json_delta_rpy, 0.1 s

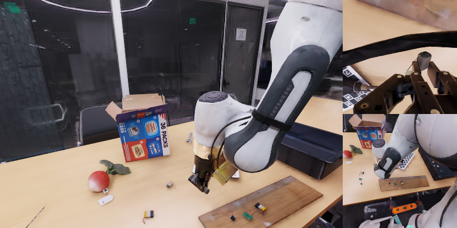R 465 160 74, 16 -10 -98, -19 97 -13, 19. Camera 106 480 506, 83 -46 -32, -49 -87 -2

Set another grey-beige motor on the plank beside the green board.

{"arm": {"position": {"x": -13.7, "y": -4.9, "z": 0.2}, "rotation": {"roll": 0.1, "pitch": 0.0, "yaw": 3.3}, "grip": 0.00}}
